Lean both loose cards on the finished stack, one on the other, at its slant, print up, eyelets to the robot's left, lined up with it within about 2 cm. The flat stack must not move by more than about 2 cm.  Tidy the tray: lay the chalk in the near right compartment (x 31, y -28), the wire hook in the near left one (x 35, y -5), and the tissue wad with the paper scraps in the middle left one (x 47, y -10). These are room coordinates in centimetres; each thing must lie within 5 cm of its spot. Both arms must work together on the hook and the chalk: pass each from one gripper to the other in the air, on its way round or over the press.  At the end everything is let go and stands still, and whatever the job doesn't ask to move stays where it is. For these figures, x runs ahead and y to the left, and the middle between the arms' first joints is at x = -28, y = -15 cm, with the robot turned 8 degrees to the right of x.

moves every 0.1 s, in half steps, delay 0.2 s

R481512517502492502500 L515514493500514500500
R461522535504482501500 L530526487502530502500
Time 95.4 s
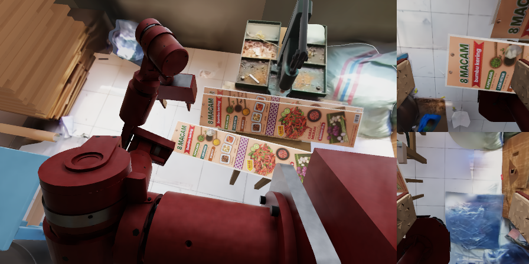C567 R674613303505596526598499483074e728536246 L470649337501600502599500483074e442632300

R440536553509472503495 L547542478503546504493
R424548567511466504495 L560554472503556504493e480504479
R418552570509464505495 L564558469503558504493e481504481
R416550569509464505500e460514580 L562558470503560504494
R416552569511464504495e456520576 L554556473502552502493
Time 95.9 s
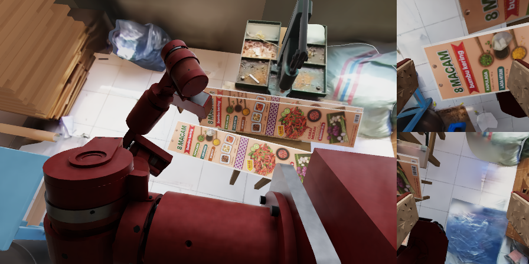C567 R658623318494594533600504508068e723539259 L484661331499600504581503442064e441634297

R416550571511464504500 L545554478502544502495
R416550571509466505495 L528550485502528502500
R416552569509466505500 L515546491502514500500
R416554569511464504495 L504530497e502514477
R418552570511464504500 L498516498e508512485
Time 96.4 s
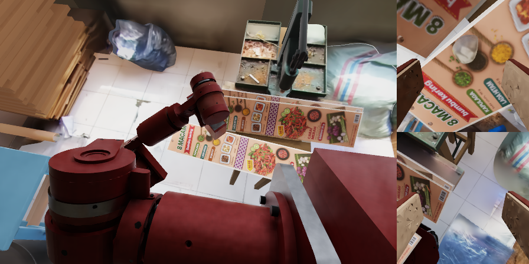C567 R635637337477590537591506541062e712549278 L495674326501600507556505417059e440636293

R416550571509466505495 L498508498
R416550569509466505500
R416552569509466505495
R416552569509468505500
R414552567509466507495
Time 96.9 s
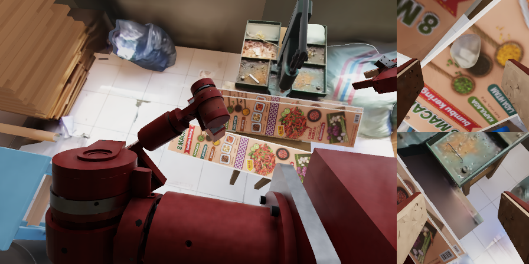C567 R613651357460585535571504571053e697568291 L494677326500600507556505417059e440637290

R413554565509466507500 Le511506494
R426550553507472505500 Le513508492
R434548541503476506500
R458544527503484504500
R472540513500492502500
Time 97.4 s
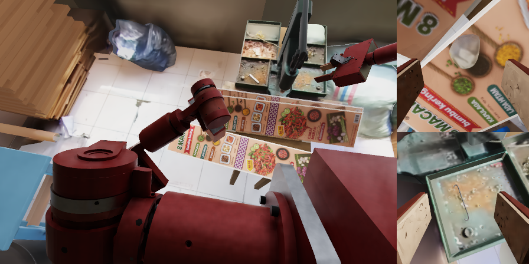C567 R594665374447579530547499588049e678588297 L494677326500600507556505417059e441638289

R487526504
R494512499
R496502501
R496498499 Le510506496
R496496499 Le510506496
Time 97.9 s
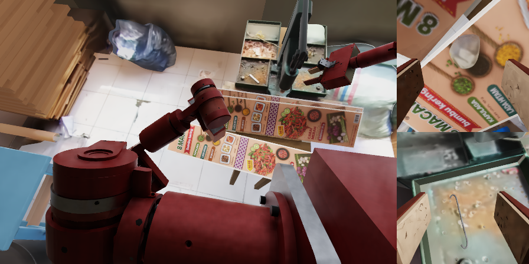C567 R591672376445579528545499590049e669595298 L494677326500600507556505417059e441638289

R496496501
R496496501
R498496500
hold
hold
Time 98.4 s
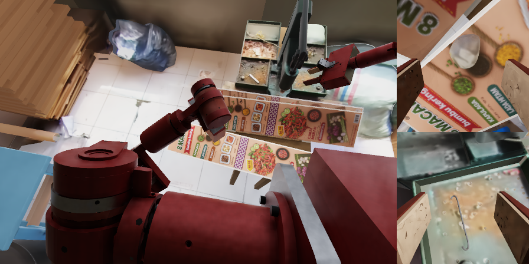C567 R590672376445579528544499590049e668595298 L494677326500600507556505417059e442639288

R492508501500500500473 L505508503500498502485
R486518502500502500473 L509518507498498502485
R486522500500502502492 L509524507498500500495
R488524500 L507524507
R492524501 L505524503
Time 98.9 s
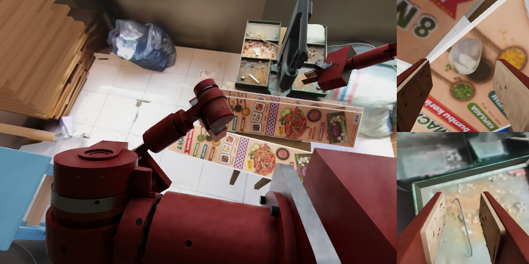C567 R588675376445579528545500589025e665596298 L496680327499600506557505418045e443639288

R494520501 L504522501
R498512500 L502514500
R498506500 L500508500
R498504500500500500476 L500504500500498500471e507506491
R500500500500500500476 L500500500500498500471e507506493
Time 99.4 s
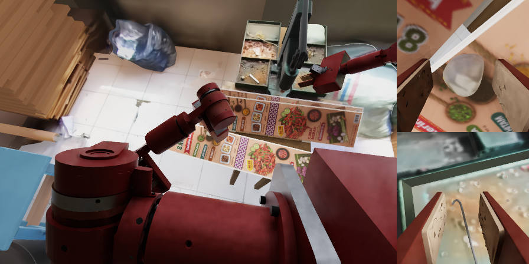C567 R587679376445579528545500589024e662599297 L497685328500600506557505418044e443640287

L500500500500500500490
L500500500500500500493
L500500500500500500493
L500500500500500500493
R500492500 L500492500
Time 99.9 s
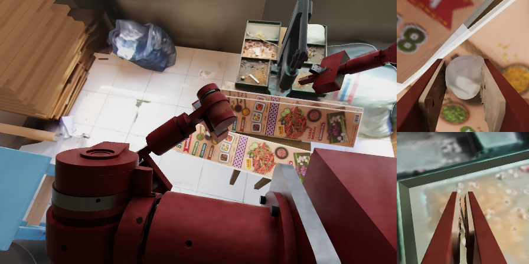C567 R587679376445579528545499589002e662599297 L497685328499600506557505418023e443640286

R500484500 L500484500
R502476500 L500476500
R500470500 L500470500
R500468502 L500468502
R502468502 L500468500
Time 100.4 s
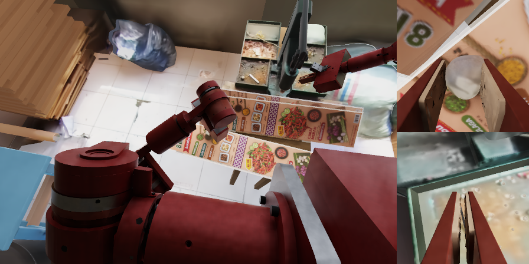C567 R586675376445578528545500589002e664597298 L496680328499600506557505418023e444640288

R502482500 L500482500
R502496500 L500496500
hold
hold
R499476484497506505499 L514490526505498493490
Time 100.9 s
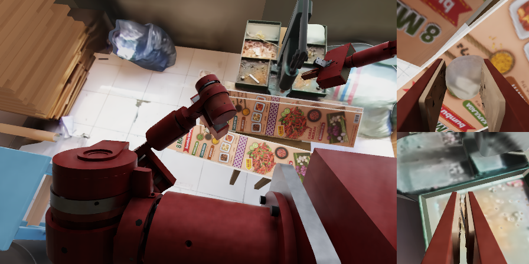C567 R587671376445578528545500589002e669594298 L496676328499600506557505418023e446639291

R499454468494514511499 L527480552510496486490
R499456445491522518499 L542470582517494479490
R503464431488530524499 L551464603520492474490
R498466425486530527498 L556460608520492474490
R499468431486532527498 L556462608520492474490
R493472442488532526498 L556468608520492474490
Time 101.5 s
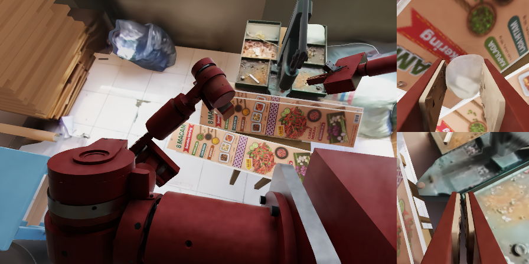C567 R585660360437571533563521575002e685589295 L508668350518596521563505422022e448636296

R488478451488532524498 L556472608518492475490
R482482462488532526498 L555482600515494479490
R474484466488532526498 L554488592514496484490
R471490470488532526498 L551494585512496486490
R474494476488532526498 L547500577510496488490
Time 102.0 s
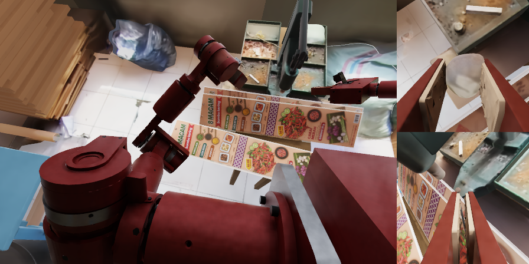C567 R581653348433559545574547547002e693589290 L523663378535586537569503427022e455633303

R474496478488532524498 L544504572508496489490
R472496476486534525498 L542504568508496489490
R471494474486534527498 L538508561507498493490
R471494472486532527498 L537508555505498493490
R469494473484532527498 L533508553505498493500
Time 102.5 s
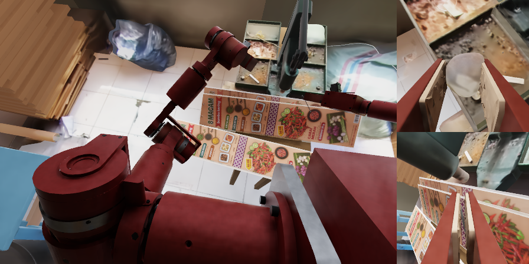C567 R574651341437549560570570516002e688615278 L534664397542579545572502430016e464629309

R472494476486534527498 L532508549505500495500
R471496474486534527498 L532508545505498495500
R500500500500500500498 L500500500500500500500
R500500500500500500498 L500500500500500500500
R497498496495512509498 L508504513
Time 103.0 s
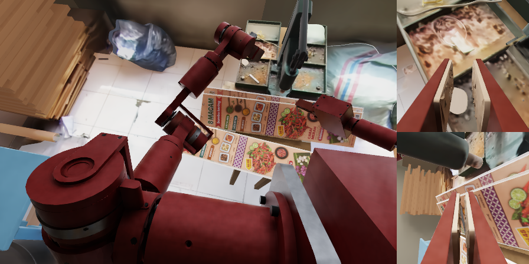C567 R567651335442545568557582495002e676634265 L542665406545575548571501430013e471624313

R495502495 L505502505
hold
hold
hold
L496504501504488497500
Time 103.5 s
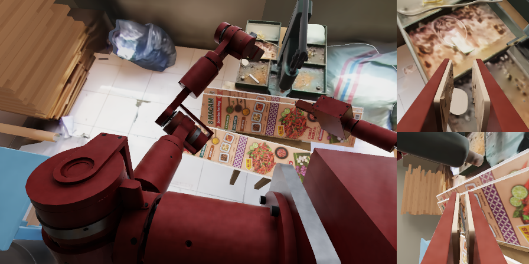C567 R567650335443544570554584491002e676635265 L540667408544575548573501431013e471626311

L492508501505476495500
L489520498509464494500
L486522500513454494500
L488524500513454494493
L488524500511456492493
L490526500508472497495
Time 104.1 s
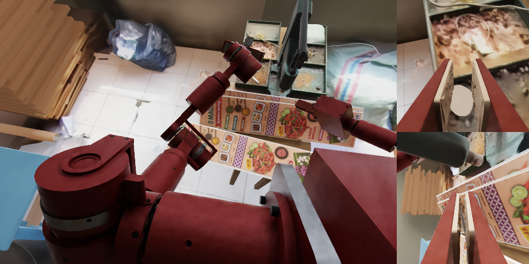C567 R567650335443544570554584491002e676635265 L537670409527567569593501462005e474632304

L496528499506486499500
L500526498502494500500e496500501
L500522498e487496508
L498514502
L498510502
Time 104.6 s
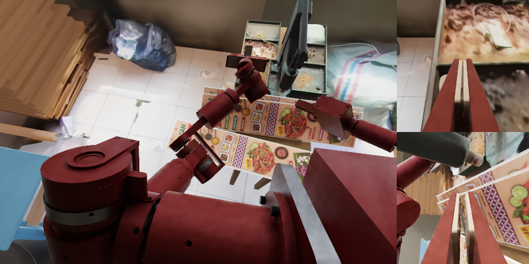C567 R567650335443544570554584491002e676635265 L538677408519564574597499475000e479636298

L503506493
L508502487
L510500486
L510500486e492500501
L510502484e488500502
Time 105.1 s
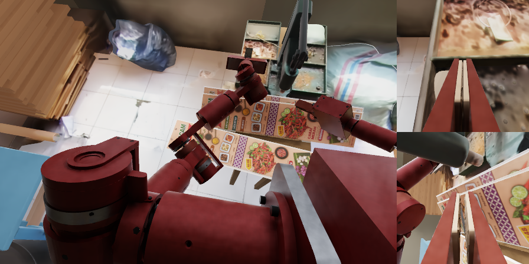C567 R567650335443544570554584491002e676635265 L537678407518564575597500476000e478636298

L506502487
L508500487
L510500484
L505488491
L499478496
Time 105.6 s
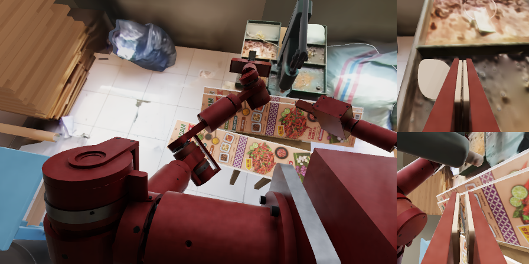C567 R567650335443544570554584491002e676635265 L540678403518564575597500476000e478636298

L499480494496496501519
L499484492492492501519e499486520
L496486490492492501526e498484523
L494484491492494501519
L494484491490492502523
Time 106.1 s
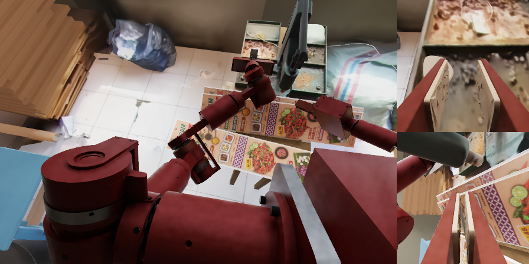C567 R567650335443544570554584491002e676635265 L541673400515567573598500480034e478635299

L498484490492492501519
L499494494
L500504498
L500504500e491494510
Le492492511
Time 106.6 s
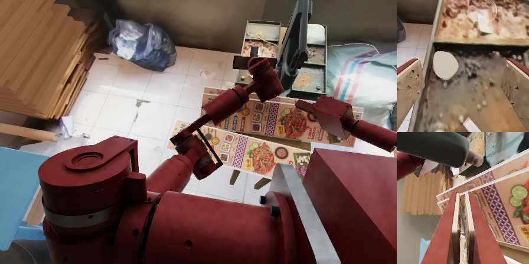C567 R567650335443544570554584491002e676635265 L539671399511571570599500485058e480633301

hold
hold
hold
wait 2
L496502511506498501486
L491504522514496500486
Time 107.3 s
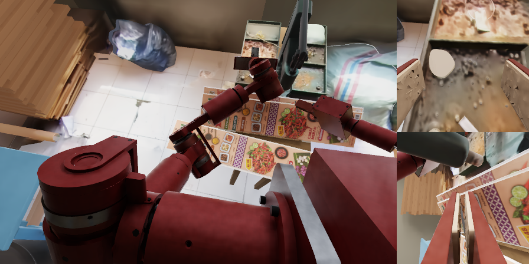C567 R567650335443544570554584491002e676635265 L540672399511571569599500485058e479633302

L490504524516498497482
L489506522514498498485
L487506522514496500482
L489504522516496499485
L489506522516496499485
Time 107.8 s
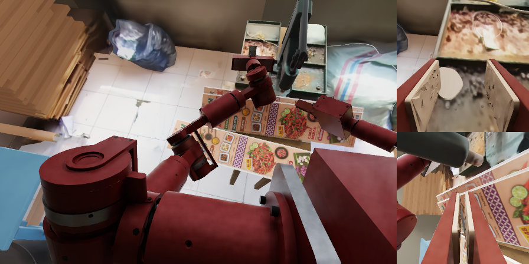C567 R567650335443544570554584491002e676635265 L538672405510561579599500488022e477634301

L489506522514498498488e488498504
L494514515510498498491e491496506
L495520509506498501495
L498520502
L500518500
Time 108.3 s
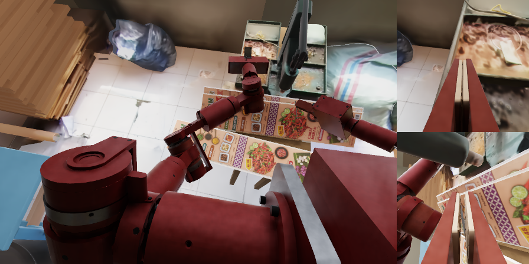C567 R567650335443544570554584491002e676635265 L534675410507552585600500492000e475634300

L500514500
L500510500
L505506493
L508502487
L508502485
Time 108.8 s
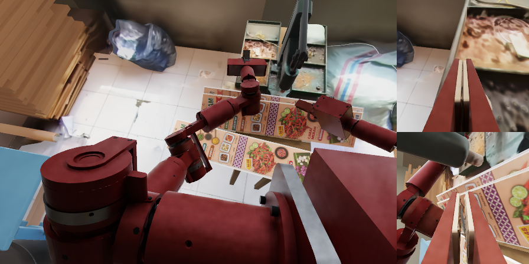C567 R567650335443544570554584491002e676635265 L534679410507551586600500492000e476635300

L508500485
L510500484
L510500484
L510500484e494500501
L508500485e492500501
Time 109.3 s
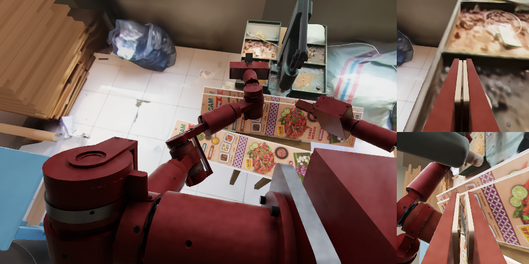C567 R567650335443544570554584491002e676635265 L537679406507551586600500492000e476636298

L502490489
L499476496498502500500
L499478494488502502519
L498484488482502501519
L500484488480504501526
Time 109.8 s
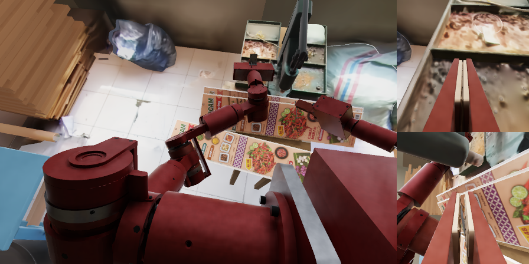C567 R567650335443544570554584491002e676635265 L539675402508555583599501490013e476635299

L498486486478504502519
L498484486478504502523
L498486486478504502519
L501496492486502500500
L502502500
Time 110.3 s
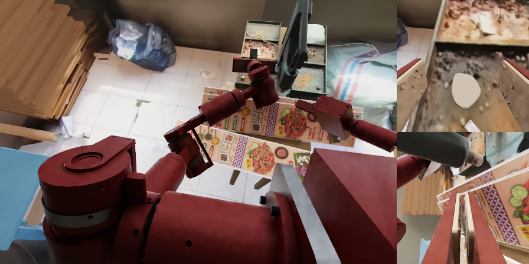C567 R567650335443544570554584491002e676635265 L538671398510571570599500486058e475632303

hold
hold
hold
hold
L504510501498498500483
L509518503496496501483
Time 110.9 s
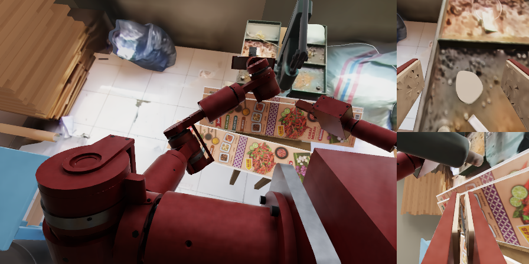C567 R567650335443544570554584491002e676635265 L538671399510572569599500486058e476631305

L509524503496496501495
L507526503
L504524501
L502522502
L500516500
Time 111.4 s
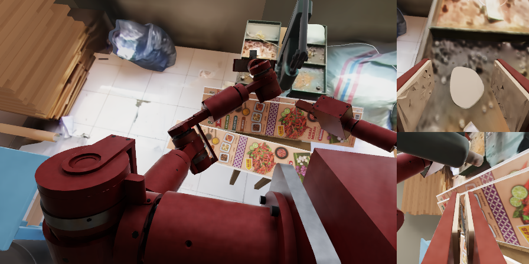C567 R567650335443544570554584491002e676635265 L539677400508574567599500489042e479630305

L502510500e495494509
L502504500498498500474e496492511
L498500500498500500474
L500500500500500500492
L498500500500500500495
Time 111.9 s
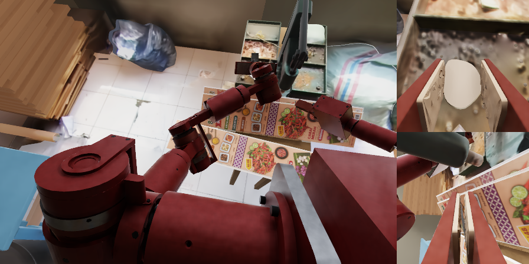C567 R567650335443544570554584491002e676635265 L541680399508574567599500488022e479630305

L500500500500500500495
L500502500500500500494
L500492500500500500504
L500484500
L500476500
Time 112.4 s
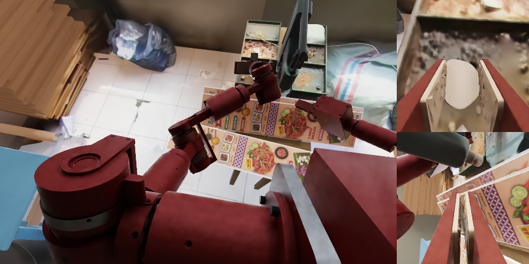C567 R567650335443544570554584491002e676635265 L540680399508574567599500489022e479629306

L500468502
L500468502
L500468500
L500482500
L500496500
